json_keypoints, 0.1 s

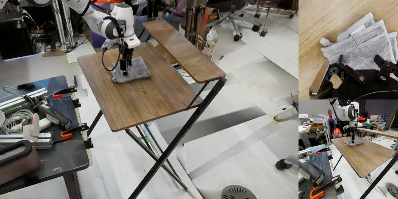R 636 244 15, 1 -2 -100, 49 87 -1, 88. Camera 338 -977 863, 25 73 -64, 95 -32 0
{"arm": {"points": [634.9, 245.7, 135.5, 609.4, 196.6, 16.1, 662.1, 290.8, 14.9]}}

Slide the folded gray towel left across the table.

{"arm": {"points": [634.9, 254.4, 148.6, 608.1, 208.0, 28.5, 661.9, 301.5, 28.7]}}
